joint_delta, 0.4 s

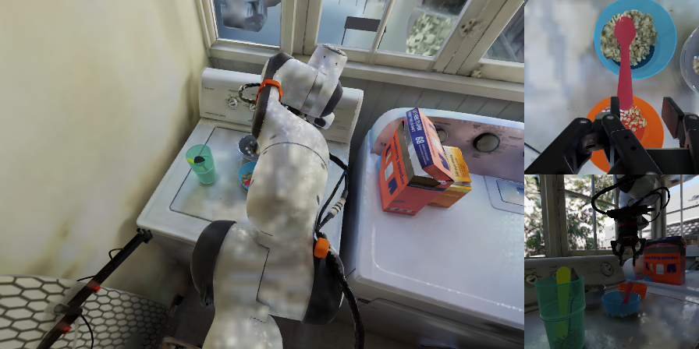R joints -2 35 2 -63 15 88 56, 678 72 154, -20 28 -94, 83 55 -1, 45. Camera 161 -36 769, 55 19 -81, 29 -96 -3

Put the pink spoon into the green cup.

R500491498465500528495501
